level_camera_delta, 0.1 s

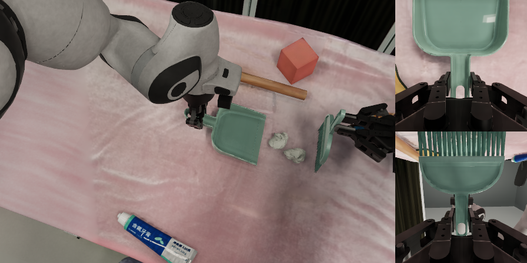R 305 686 388, -97 0 25, -25 1 -97, 19. L 6 785 463, 4 100 -1, -25 0 -97, 28. Camera 840, 0 88 48, 100 0 0

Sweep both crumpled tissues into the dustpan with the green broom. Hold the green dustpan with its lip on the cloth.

R498502498499500500481 L498499498500500500472
